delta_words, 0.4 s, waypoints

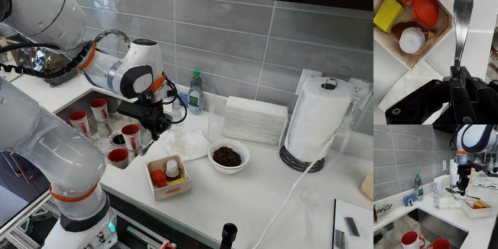R -111 589 662, 1 100 -1, -90 2 44, 8. Camera 733, 0 63 78, 100 0 0

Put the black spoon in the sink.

R left 138 down 22 away 92 ccw 1 tipleft 1 close 8
